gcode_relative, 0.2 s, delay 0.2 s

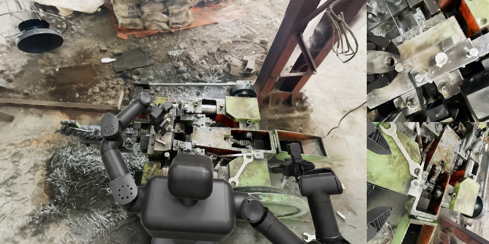R 264 -441 160, 53 22 -82, 38 -92 -1, 94. L 478 192 24, 1 0 -100, -47 -88 0, 26. Camera -179 20 1173, 55 2 -84, 6 -100 1

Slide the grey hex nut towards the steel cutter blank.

T2 G91 G1 X-1.0 Y0.3 Z12.3 A0.2 B0.1 C0.0 S0.0
